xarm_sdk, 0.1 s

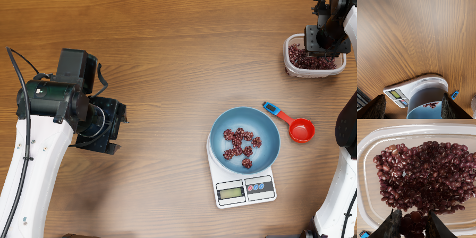R 476 -315 106, 13 -1 -99, -8 -100 0, 18. L 250 167 209, 8 -29 -95, 96 -25 15, 48. Camera 33 42 912, 33 0 -95, -4 -100 -1
right.set_servo_cartesian([476.4, -315.4, 106.2, -180.0, -7.7, -4.6])
right.set_gripper_position(176)
left.set_servo_cartesian([249.6, 167.1, 208.9, 170.8, 15.2, 73.2])
left.set_gripper_position(462)

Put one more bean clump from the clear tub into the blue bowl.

right.set_servo_cartesian([479.1, -314.5, 114.9, -179.8, -9.3, -4.6])
right.set_gripper_position(49)
left.set_servo_cartesian([249.7, 166.9, 208.9, 170.7, 15.1, 73.1])
left.set_gripper_position(460)
